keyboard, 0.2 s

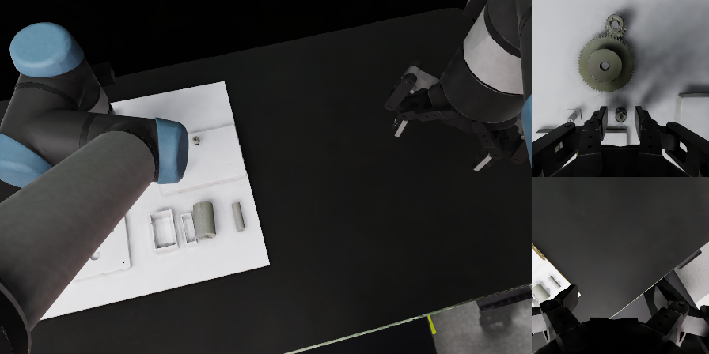R 198 453 245, -1 100 1, 89 2 -45, 85. L -268 727 368, -1 100 0, 97 0 24, 32. Camera 760, 0 91 41, 100 0 0

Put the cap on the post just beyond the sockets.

L> r1 x3
